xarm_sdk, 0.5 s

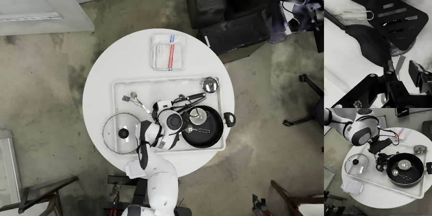R 672 -105 124, 10 18 -98, -87 49 0, 28. Camera 650 -115 1526, 4 0 -100, 8 -100 0
arm.set_servo_cartesian([672.2, -105.2, 123.8, -179.9, 11.9, -119.2])
arm.set_gripper_position(272)

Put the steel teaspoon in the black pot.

arm.set_servo_cartesian([683.9, -30.4, 63.0, -180.4, 12.0, -133.0])
arm.set_gripper_position(262)
